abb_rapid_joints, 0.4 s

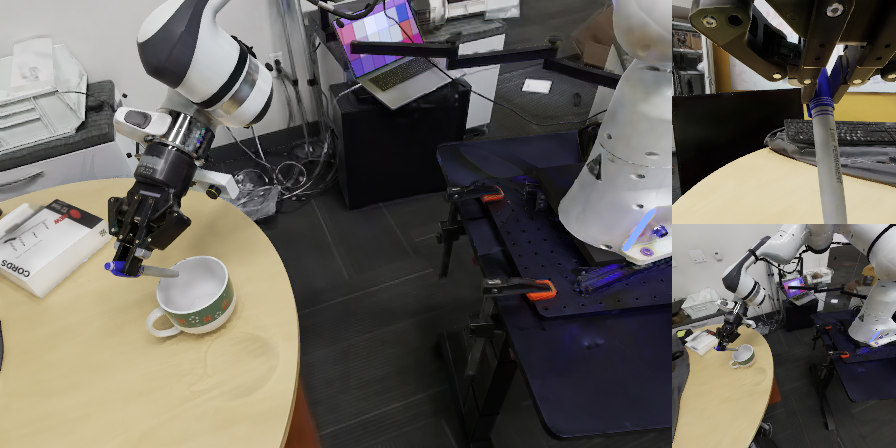R joints -59 64 58 -105 29 153 -112, 713 44 216, 41 79 -46, 88 -48 -3, 18. Camera 421 456 645, 0 -71 -70, -99 9 -10
MoveAbsJ [-59.2,64.4,57.7,-105.1,28.5,152.8,-112.4], vmax, fine, tool0;
g_MoveTo 17.7;

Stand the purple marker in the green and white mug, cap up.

MoveAbsJ [-65.4,73.1,60.1,-104.9,28.8,148.9,-121.6], vmax, fine, tool0;
g_MoveTo 0.1;
